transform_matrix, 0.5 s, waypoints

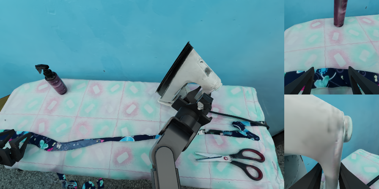R 523 -288 131, 85 -53 0, -51 -83 -24, 26. L 383 294 50, 86 -10 -50, -12 -99 0, 61. Camera 239 -159 560, 52 10 -85, 8 -99 -7
right matrix: -0.128 -0.510 0.850 0.523 -0.204 -0.826 -0.526 -0.288 0.971 -0.240 0.001 0.131; gripper: 0.026
left matrix: 0.493 -0.118 0.862 0.383 -0.061 -0.993 -0.101 0.294 0.868 -0.003 -0.496 0.050; gripper: 0.061

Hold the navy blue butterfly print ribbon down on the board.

right matrix: -0.026 -0.373 0.928 0.497 0.316 -0.883 -0.346 -0.246 0.948 0.284 0.141 0.197; gripper: 0.000
left matrix: 0.492 -0.117 0.863 0.383 -0.060 -0.993 -0.101 0.294 0.869 -0.002 -0.495 0.050
